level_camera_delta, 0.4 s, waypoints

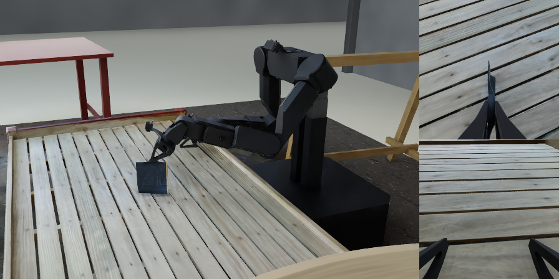R -142 743 2003, -88 40 -27, -30 -1 95, 99. L -208 641 1553, -65 76 1, 2 1 100, 9. Camera 794, 0 34 94, 100 0 0

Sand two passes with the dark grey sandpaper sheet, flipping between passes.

R500500500 L496537560501503499491
